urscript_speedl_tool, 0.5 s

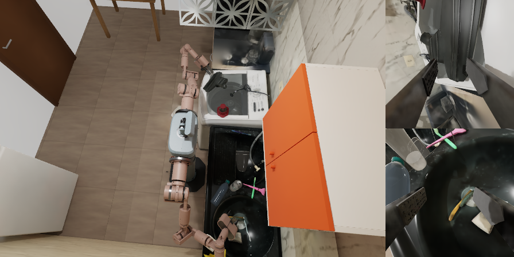R 305 1736 22, 43 75 51, 63 16 -76, 81. L 176 1680 1317, 69 54 -48, -41 84 35, 49. Camera 1826, 0 92 39, 100 0 0

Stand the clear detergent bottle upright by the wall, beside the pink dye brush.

speedl(in_tool([0.214, -0.168, -0.023, 0.58, 0.52, -0.78]), a=5) # right
rq_move(0) # right
speedl(in_tool([0.000, 0.000, 0.000, 0.00, 0.00, 0.00]), a=5) # left
rq_move(99) # left
